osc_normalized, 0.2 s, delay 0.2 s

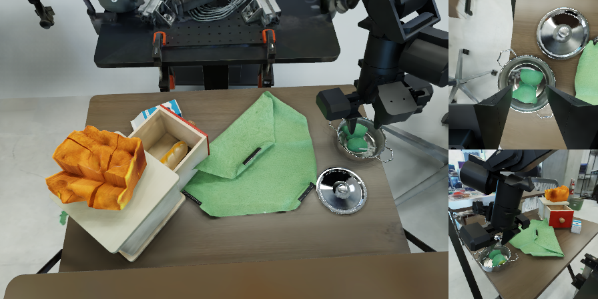R 470 309 65, 29 14 -95, 18 -98 -9, 46. Camera 776 36 563, -45 0 -89, 0 100 0

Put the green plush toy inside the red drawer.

[0.028, 0.004, -0.067, 0.004, 0.012, -0.073, -0.09]
